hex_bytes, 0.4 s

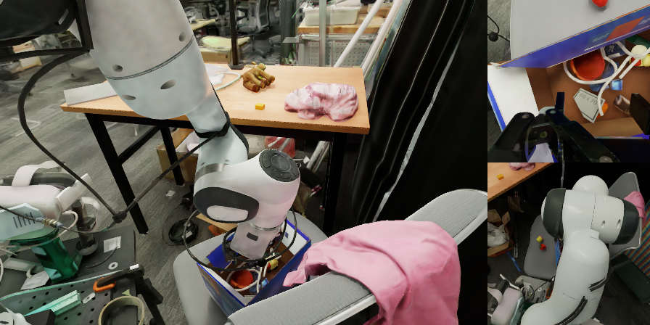R -32 593 447, -21 95 21, 91 11 39, 68. Camera 424, -4 57 82, 100 7 0

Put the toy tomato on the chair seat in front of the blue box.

7EB807A518158167993AB
